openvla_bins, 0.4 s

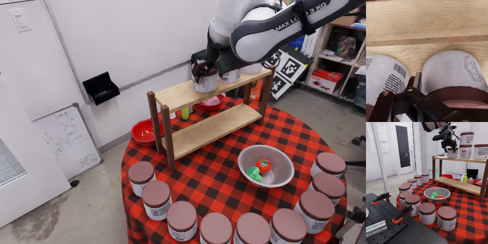R 93 -151 776, -12 51 85, -90 31 -31, 88. Camera 720, -5 -78 -63

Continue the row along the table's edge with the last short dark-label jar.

128 128 128 128 128 128 255
